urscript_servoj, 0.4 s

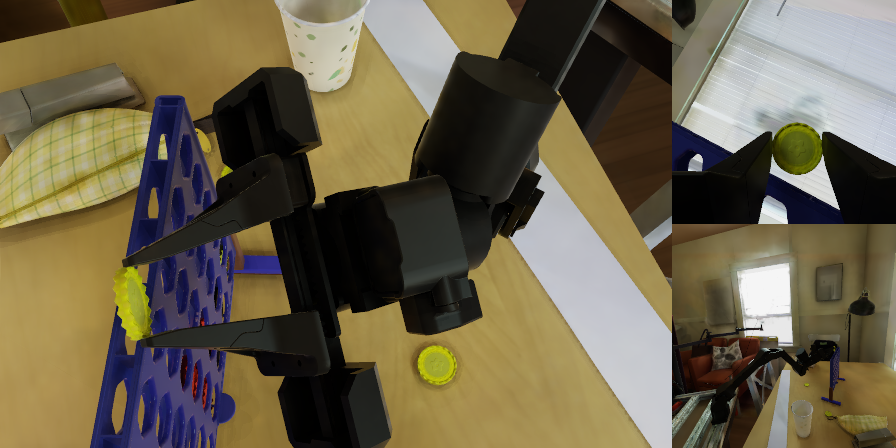R joints 15 147 98 80 25 -42, 636 99 267, 86 -20 47, -41 -82 40, 29. Camera 645 225 532, -30 -34 -89, -75 67 0
servoj([0.2697, 2.5662, 1.7143, 1.3990, 0.4384, -0.7260])
rq_move(170)

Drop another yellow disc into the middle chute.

servoj([0.2604, 2.6328, 1.7979, 1.4368, 0.4368, -0.7657])
rq_move(184)
